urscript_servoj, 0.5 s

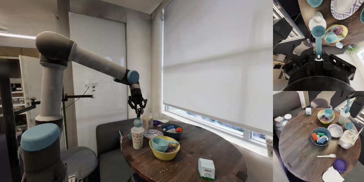R joints -176 -83 103 -95 -129 -66, 466 12 248, -16 -65 -74, 97 -24 0, 20. Camera 166 -551 430, 44 89 -9, 89 -45 -1
servoj([-3.0682, -1.4494, 1.7991, -1.6506, -2.2588, -1.1516])
rq_move(195)

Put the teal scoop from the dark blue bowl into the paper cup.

servoj([-3.0620, -1.4506, 1.8099, -1.6441, -2.2774, -1.1718])
rq_move(255)
